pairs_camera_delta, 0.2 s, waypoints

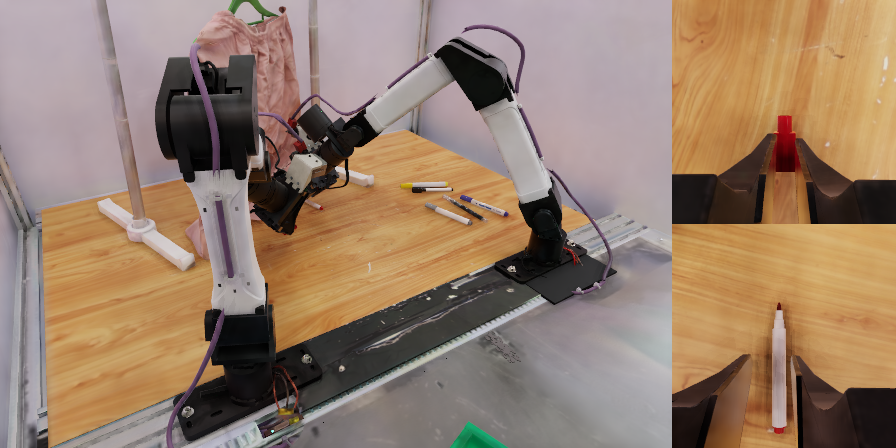R -69 -77 1082, -52 29 81, 72 -36 59, 27. L -96 2 920, 43 26 86, 66 56 -50, 13. Camera 532, 0 -85 -52

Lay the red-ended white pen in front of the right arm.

R: position x=+3 y=+8 z=+8 rotation rx=-0.2 ry=+0.0 rz=+0.0 grip=+1 | L: position x=+0 y=+1 z=+0 rotation rx=-0.4 ry=+0.0 rz=+0.0 grip=-13
